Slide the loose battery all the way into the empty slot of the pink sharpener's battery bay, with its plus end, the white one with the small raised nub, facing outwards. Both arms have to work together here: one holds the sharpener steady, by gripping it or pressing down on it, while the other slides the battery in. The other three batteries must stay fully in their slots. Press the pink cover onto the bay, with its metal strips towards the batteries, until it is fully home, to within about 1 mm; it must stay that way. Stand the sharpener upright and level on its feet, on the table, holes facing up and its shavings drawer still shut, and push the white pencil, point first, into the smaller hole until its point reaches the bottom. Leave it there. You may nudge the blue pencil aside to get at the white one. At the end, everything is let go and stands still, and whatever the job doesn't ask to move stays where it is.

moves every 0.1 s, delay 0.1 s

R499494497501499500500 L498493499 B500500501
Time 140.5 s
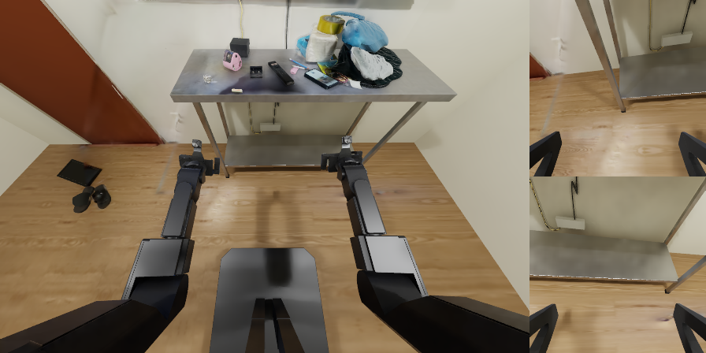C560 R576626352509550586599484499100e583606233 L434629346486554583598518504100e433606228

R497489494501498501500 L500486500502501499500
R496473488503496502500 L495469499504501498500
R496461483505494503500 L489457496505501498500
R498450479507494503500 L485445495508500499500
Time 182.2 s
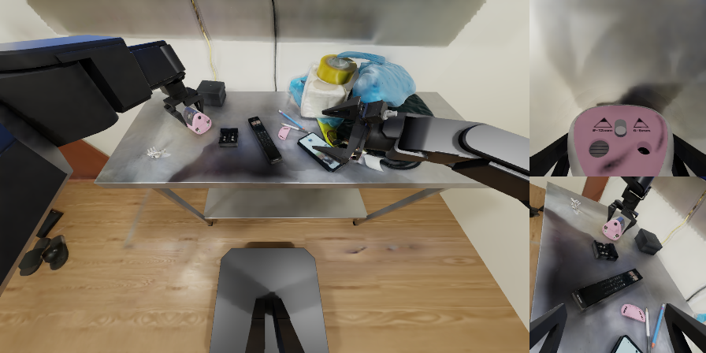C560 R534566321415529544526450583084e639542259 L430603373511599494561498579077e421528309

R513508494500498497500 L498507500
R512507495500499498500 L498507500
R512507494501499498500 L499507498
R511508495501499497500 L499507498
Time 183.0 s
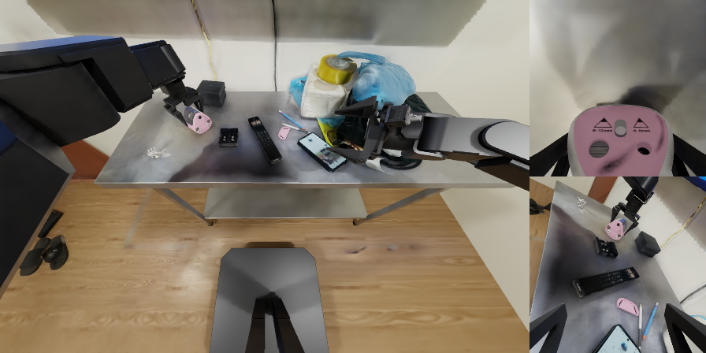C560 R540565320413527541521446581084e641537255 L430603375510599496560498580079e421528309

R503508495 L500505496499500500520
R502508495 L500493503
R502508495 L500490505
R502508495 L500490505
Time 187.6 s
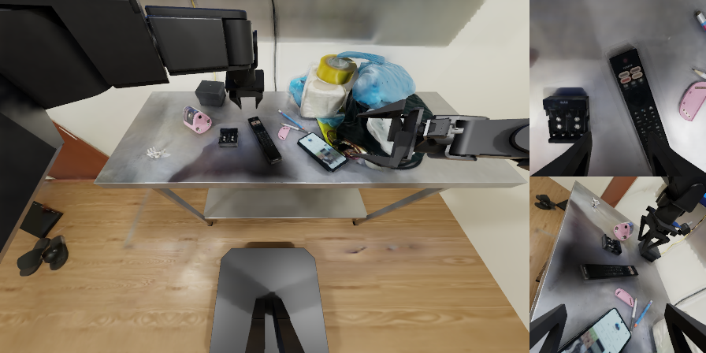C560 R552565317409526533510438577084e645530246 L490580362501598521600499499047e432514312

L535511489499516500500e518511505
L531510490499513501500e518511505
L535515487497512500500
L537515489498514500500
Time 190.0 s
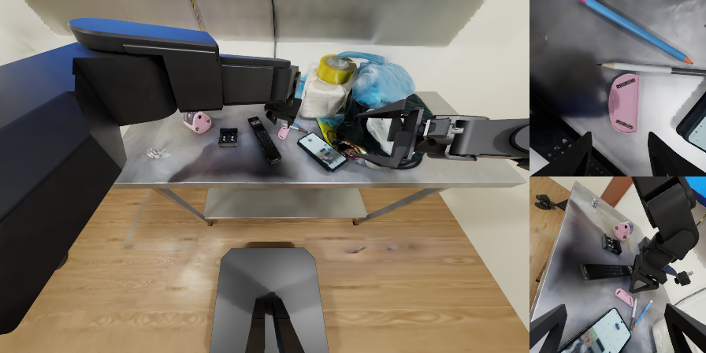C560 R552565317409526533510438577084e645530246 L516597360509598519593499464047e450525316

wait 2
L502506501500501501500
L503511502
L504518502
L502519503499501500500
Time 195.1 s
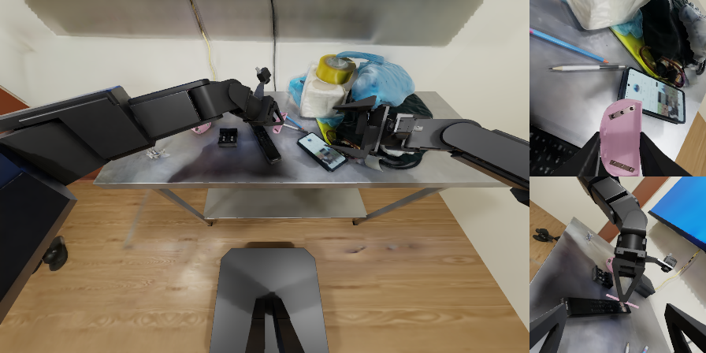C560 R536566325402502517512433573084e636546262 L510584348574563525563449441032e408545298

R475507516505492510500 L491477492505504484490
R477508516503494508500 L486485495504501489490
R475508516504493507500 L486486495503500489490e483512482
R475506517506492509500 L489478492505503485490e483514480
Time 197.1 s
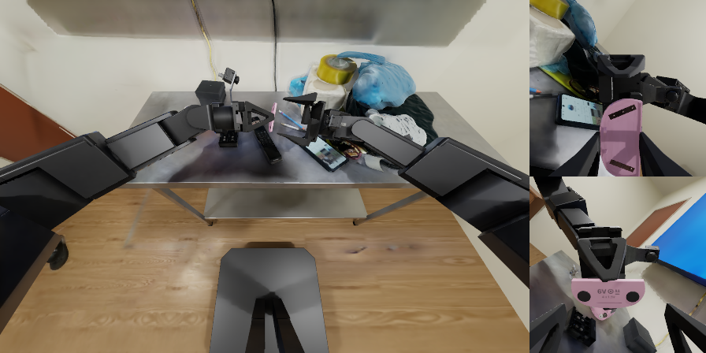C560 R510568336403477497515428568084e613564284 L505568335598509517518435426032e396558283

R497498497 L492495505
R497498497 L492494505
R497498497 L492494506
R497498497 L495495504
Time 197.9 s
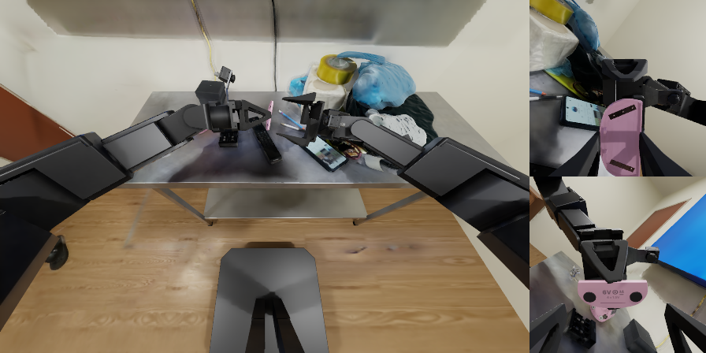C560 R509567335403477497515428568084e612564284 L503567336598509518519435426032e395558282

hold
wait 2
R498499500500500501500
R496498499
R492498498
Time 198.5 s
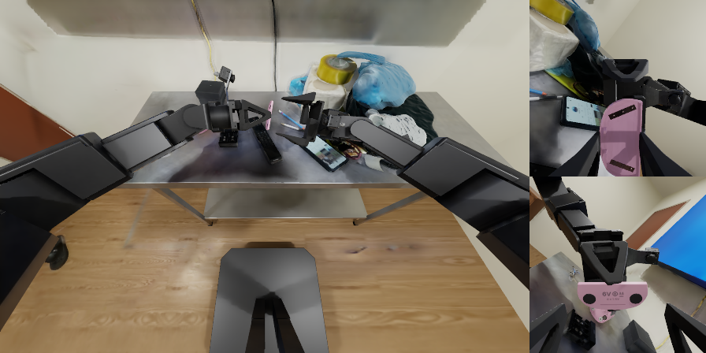C560 R509567335403477497515428567084e612564284 L503567336598509518519435426032e395557282

R490498497500499501500
R492499498
R493499499500499500500
R494499500
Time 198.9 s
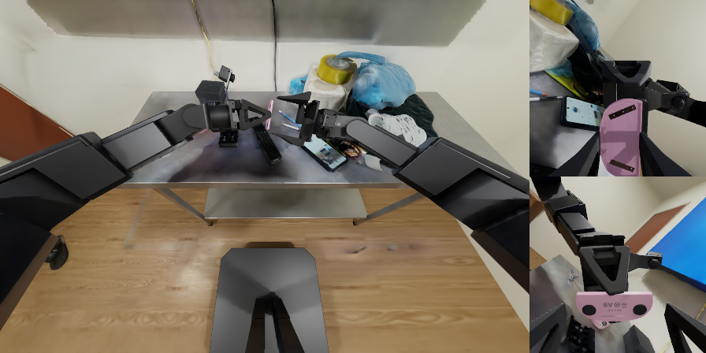C560 R506566334403476496515428567084e610565285 L503567336598509518520435426032e395557282

R493498499500499500500
R493499498
R493500498
R496501499
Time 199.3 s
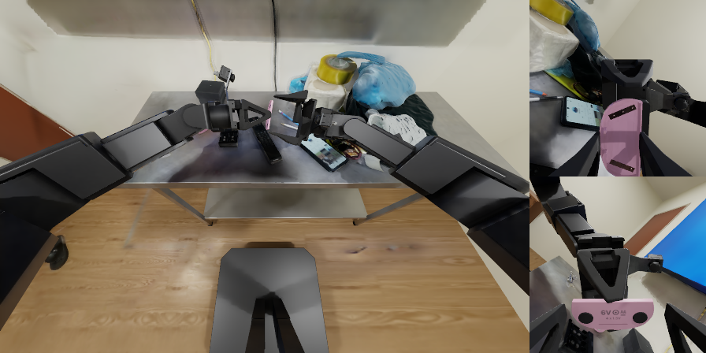C560 R504565334403475496515428567084e609565286 L503567336598509518520435426032e395557282

R497501499
hold
hold
hold
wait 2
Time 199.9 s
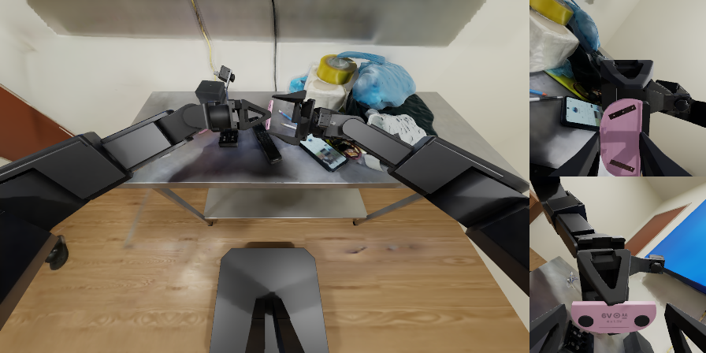C560 R503566334403475495515428567084e608565287 L503567336598509518520435426032e395557282

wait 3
R501500500500500500495
R501500500500500500495
R501500501500500500492
R501500501500500500492
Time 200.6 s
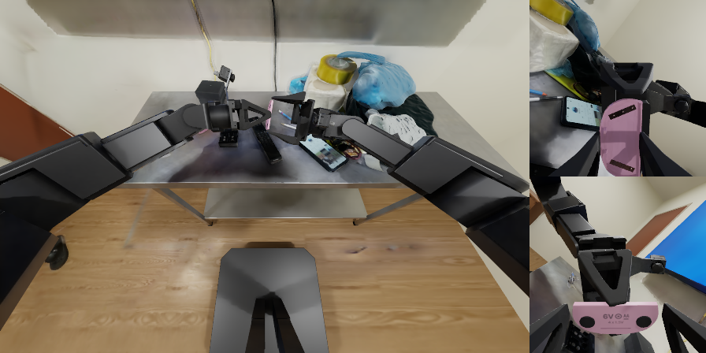C560 R503566334403475495515428567078e608565287 L503567336598509518520435426032e395557282

R500500500500500500492
R500500500500500500492
R500500500500500500492
R500500500500500500492
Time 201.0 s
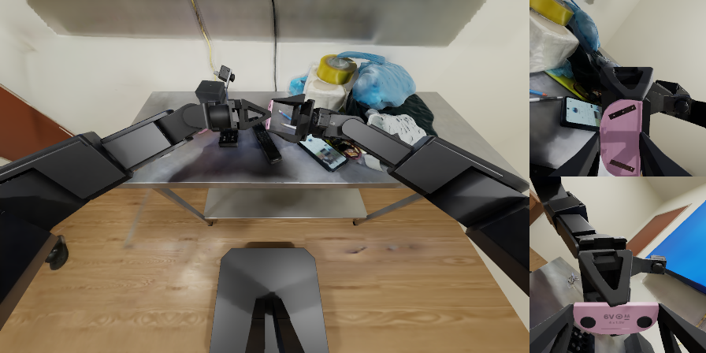C560 R503566334403475495515428567070e608565287 L503567336598509518520435426032e395557282

R500500500500500500495
R500500500500500500506
L500500500499500500525
L500500500499500500525
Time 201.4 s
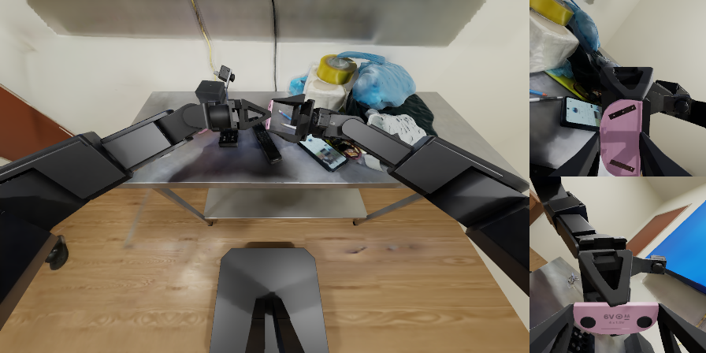C560 R503566334403475495515428567070e608565287 L503567336598509518520435426038e395557282

L500500500500500500518
hold
hold
hold
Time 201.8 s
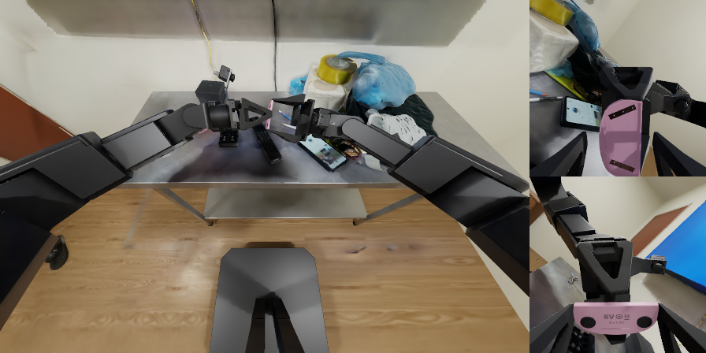C560 R503566334403475495515428567070e608565287 L503567336598509518520435426055e394557281

hold
L496499499
L491499498
L481499499498499501500
L475499499497498502500
L474498502495495504540
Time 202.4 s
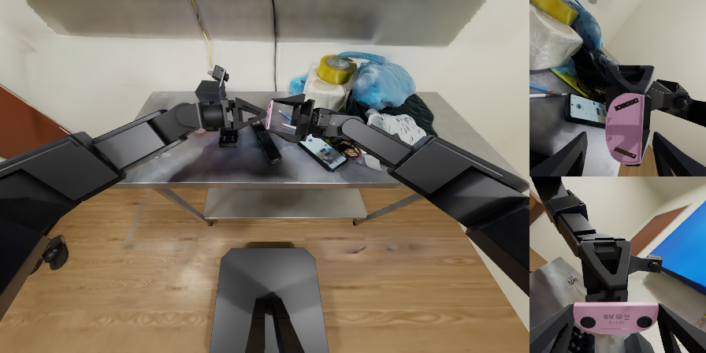C560 R503566334403475495515428567070e608565287 L496567337597511520522434428055e391555279

L476497504492492505540
L479496506491491506531
L481494508490491507511
L482495510490490508500
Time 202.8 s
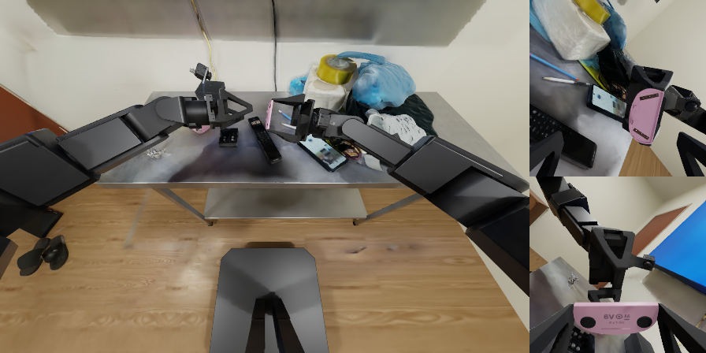C560 R503566334403475495515428567070e608565287 L486568341592524531538427444099e385549275

L483494510490490508500
L483495508489490508500e495492496
L482495509489490508500e497496497
L483494509489490506500
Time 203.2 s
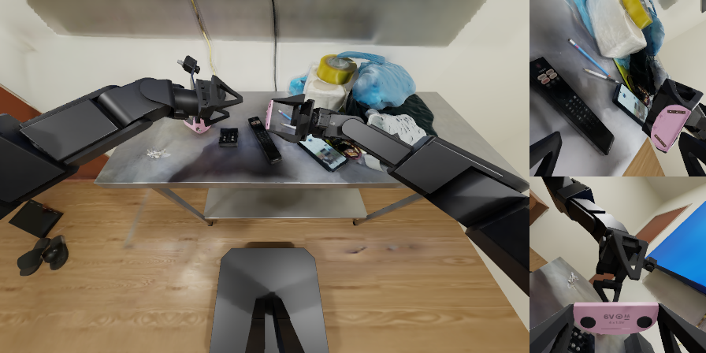C560 R503565334403475495515428567070e608565287 L478568346582541540555424465099e382544274

L483496510489490508500
L482494512490490508500
L483494512490490508500e504498507
L482499511488489508500e507503508
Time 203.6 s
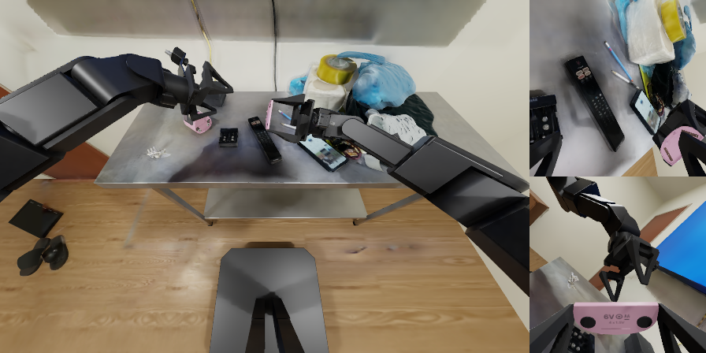C560 R503566334403475495515428567070e608565287 L467568351567560544570429489099e383540275

L488496513489489506500
L491501511488491506500
L487499515489490507500e513496518
L484505515488489508500e514499518
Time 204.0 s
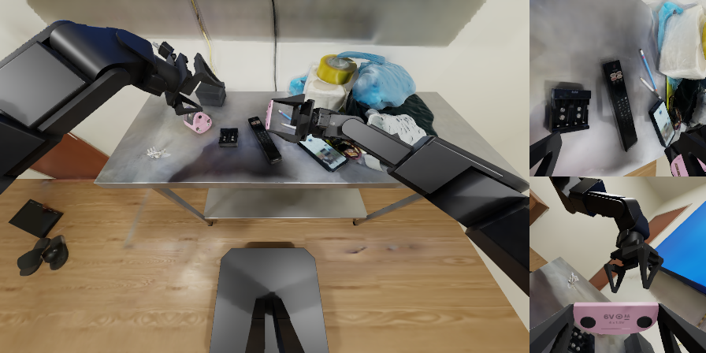C560 R503566334403475495515427567070e608565287 L459567355552574542578438513099e385538279

L489506515488489506500
L486505516488489507500
L484505517488489508500
L484508517487489509500
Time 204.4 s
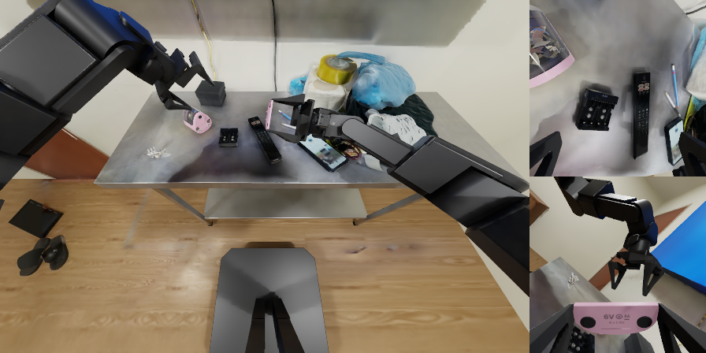C560 R503566334403475495515427567070e608565287 L451569360538585536579450536099e389533286

L484510516487489509500
L483509517488488509500
L482509516487488509500
L483509516487488509500
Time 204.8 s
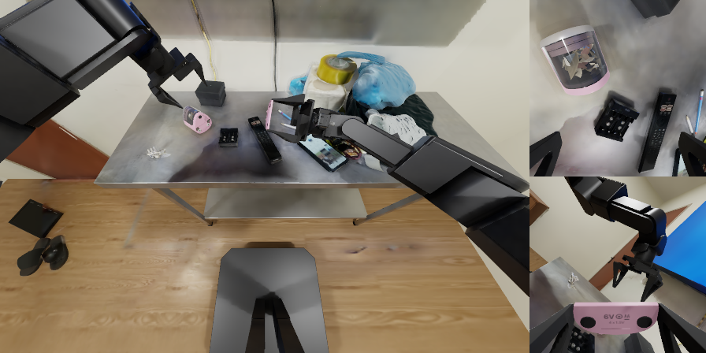C560 R503566334403475495515427567070e608565287 L443573364523595523576468557099e396525293

L482508517488488510500
L481509516487488510500
L480509516487487510500
L482513514490489509500
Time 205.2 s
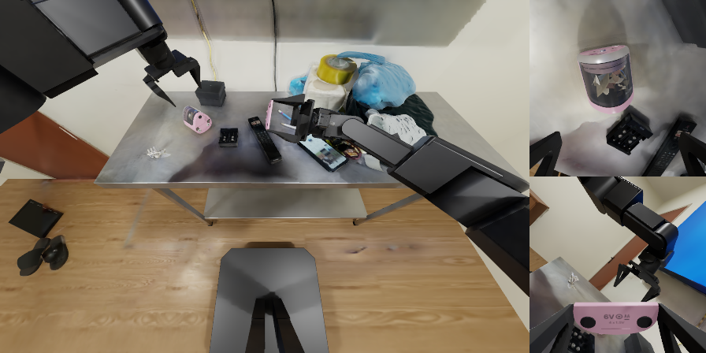C560 R503566334403475495515427567070e608565287 L436576369509599507568489572099e406517300

L485517512492491507500
L492515506495495505500
L497514504498497503500
L502515501
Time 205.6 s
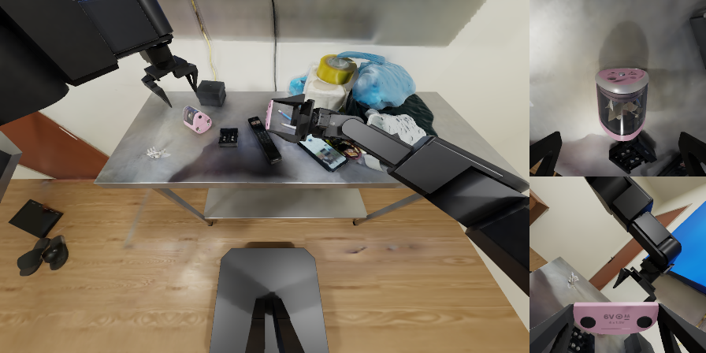C560 R503566334403475495515427567070e608565287 L431579372502600501562498579099e413515305

L504517501
L506519499497501501500e509506505
L507515500e510503505
L505510500
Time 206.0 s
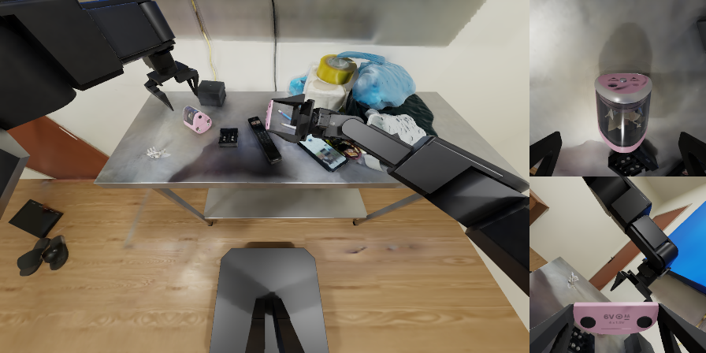C560 R503566334403475495515427567070e608565287 L430584372502600500561499579099e414517306

L504510500
L504511500
L504514499
L505513498
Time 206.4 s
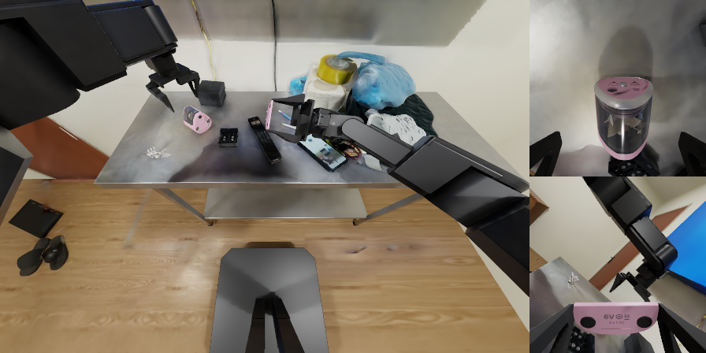C560 R503566334403475495515427567070e608565287 L429585373500600500561500579099e415517306

L507509499
L507506500
L507505500
L508505499
L508506499
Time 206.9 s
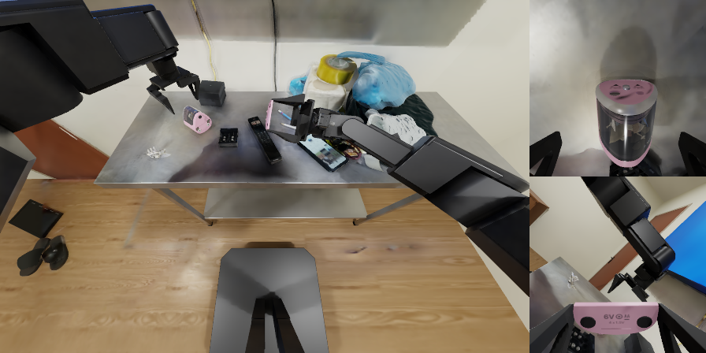C560 R503566334403475495515427567070e608565287 L430586373500600500561500579099e415518306

L506505499
L503504499
hold
hold
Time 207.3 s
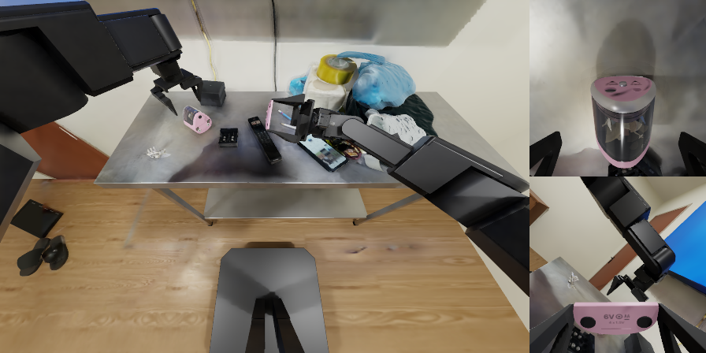C560 R503566334403475495515427567070e608565287 L431588373500600499562500578099e416520307

hold
L500507501
L500515502500499500500
L501524501500498500495
L501525501500499499495
L501521501
